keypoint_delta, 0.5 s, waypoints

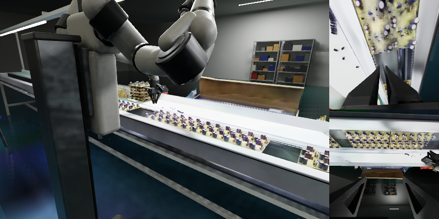R 120 22 749, 34 84 42, -78 0 63, 89. L -59 270 1101, 1 100 0, -80 0 -60, 13. Camera 334, 0 28 96, 100 0 0

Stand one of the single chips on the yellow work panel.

R500500500497500503503500497 L526483519496500499505501501
